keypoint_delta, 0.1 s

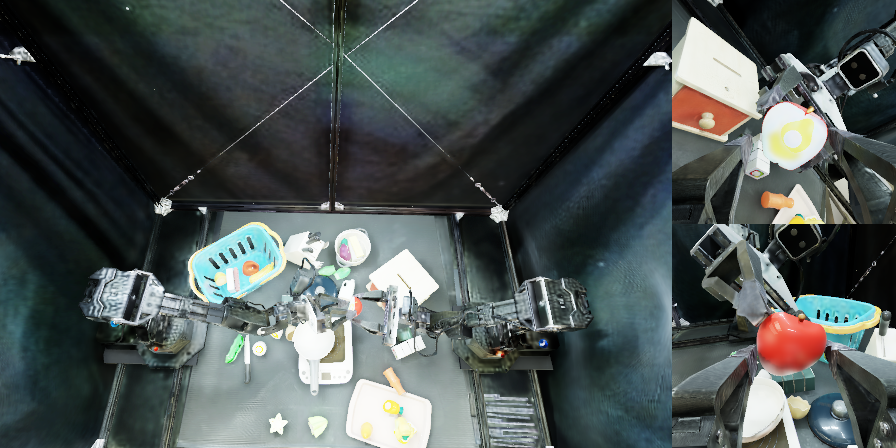R 73 931 208, -98 -11 16, 15 4 99, 52. L 54 923 207, 96 16 23, 27 -78 -57, 60. Camera 1137, 2 90 43, 100 -3 0

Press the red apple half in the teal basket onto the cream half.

R500500500501500507499500493 L455485501502508492497519491
